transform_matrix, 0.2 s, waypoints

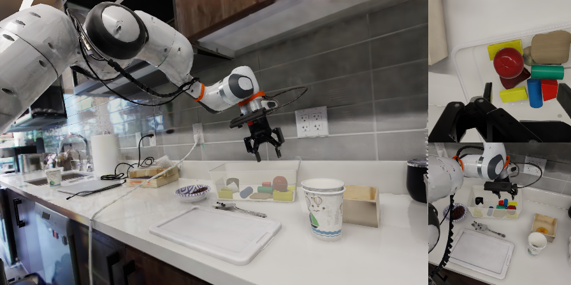R 744 -180 149, 5 -22 -97, 1 98 -22, 76. Camera 11 -502 268, 79 61 -5, 61 -79 -11
matrix: -0.999 0.006 0.053 0.744 -0.006 0.976 -0.216 -0.180 -0.053 -0.216 -0.975 0.149; gripper: 0.076

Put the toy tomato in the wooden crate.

matrix: -0.999 0.027 0.039 0.741 0.017 0.969 -0.245 -0.185 -0.044 -0.244 -0.969 0.151; gripper: 0.077
